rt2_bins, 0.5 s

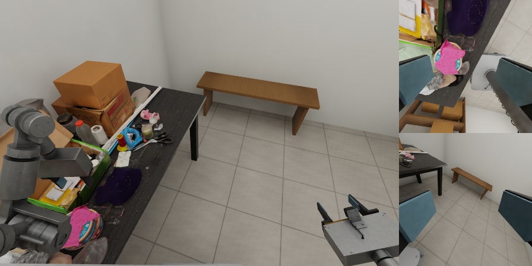R 329 -405 305, 94 1 -35, 13 -94 32, 82. L 399 412 303, -1 -1 -100, 3 -100 1, 82. Base. Camera 74 0 859, 71 1 -70, 1 -100 0

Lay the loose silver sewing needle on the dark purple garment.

0 128 128 128 128 128 128 0 128 128 128 128 128 128 0 148 125 118
